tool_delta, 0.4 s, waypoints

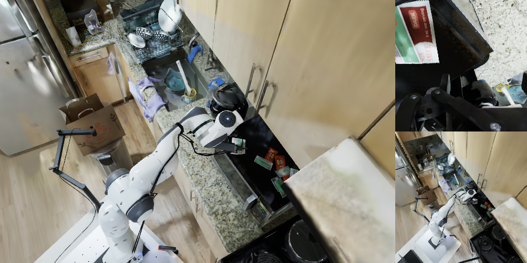R 144 1295 779, 3 93 37, -99 -4 16, 88. Camera 1654, 2 85 52, 100 -2 0

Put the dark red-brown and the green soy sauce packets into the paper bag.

R528482488501498493500
